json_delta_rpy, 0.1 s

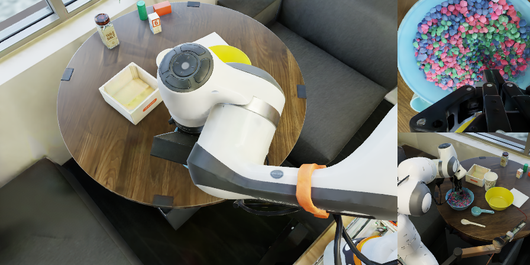R 491 138 87, 14 -19 -97, 83 55 1, 5. Camera 264 332 666, 35 -30 -89, -64 -77 0

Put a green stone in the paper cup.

{"arm": {"grip": 0.00}}
